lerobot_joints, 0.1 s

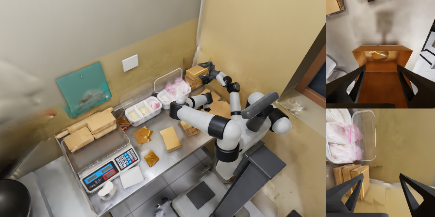R joints 13 -7 28 -134 -61 -38 -57, 535 -238 265, 94 27 -22, 23 -1 97, 89. L joints -74 7 -93 -95 26 69 -39, 350 -28 81, 3 16 -99, -98 19 0, 78. Camera -211 623 1251, 50 -38 -78, -60 -80 1
{"right_j1.pos": 12.9, "right_j2.pos": -6.6, "right_j3.pos": 27.8, "right_j4.pos": -134.3, "right_j5.pos": -60.9, "right_j6.pos": -37.5, "right_j7.pos": -56.8, "right_grip.pos": 99, "left_j1.pos": -74.1, "left_j2.pos": 6.7, "left_j3.pos": -93.4, "left_j4.pos": -95.2, "left_j5.pos": 25.8, "left_j6.pos": 69.0, "left_j7.pos": -39.3, "left_grip.pos": 86}

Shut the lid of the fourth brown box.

{"right_j1.pos": 12.9, "right_j2.pos": -6.6, "right_j3.pos": 27.8, "right_j4.pos": -134.3, "right_j5.pos": -60.9, "right_j6.pos": -37.5, "right_j7.pos": -56.8, "right_grip.pos": 100, "left_j1.pos": -77.5, "left_j2.pos": 6.9, "left_j3.pos": -91.9, "left_j4.pos": -97.1, "left_j5.pos": 27.4, "left_j6.pos": 70.2, "left_j7.pos": -41.8, "left_grip.pos": 86}
